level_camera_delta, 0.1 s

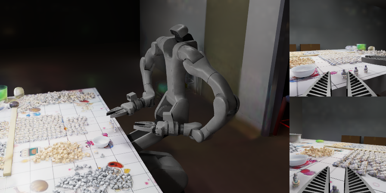R -213 744 1705, -75 5 -66, -67 -5 74, 32. L -46 746 1557, -99 -2 15, 15 0 99, 32. Base. Camera 805, 0 34 94, 100 0 0

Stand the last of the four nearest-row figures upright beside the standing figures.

R481500492516493493502 L500500500500500500501 B500500500
